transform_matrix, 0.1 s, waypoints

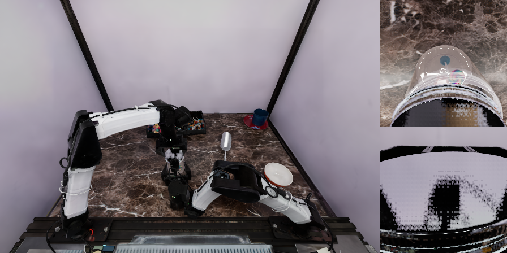R 259 71 41, 99 10 -1, 10 -99 2, 85. L 268 78 118, 4 -7 -100, 5 -100 7, 87. Camera -173 2 651, 76 0 -64, 0 -100 0
right matrix: 0.009 0.103 0.995 0.259 0.022 -0.994 0.103 0.071 1.000 0.021 -0.012 0.041; gripper: 0.085
left matrix: 0.998 0.048 0.037 0.268 0.050 -0.997 -0.066 0.078 0.034 0.068 -0.997 0.118; gripper: 0.087

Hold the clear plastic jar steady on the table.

right matrix: 0.007 0.105 0.994 0.259 0.027 -0.994 0.105 0.070 1.000 0.026 -0.010 0.041; gripper: 0.045
left matrix: 0.976 0.218 0.030 0.269 0.219 -0.974 -0.059 0.075 0.017 0.064 -0.998 0.106; gripper: 0.076
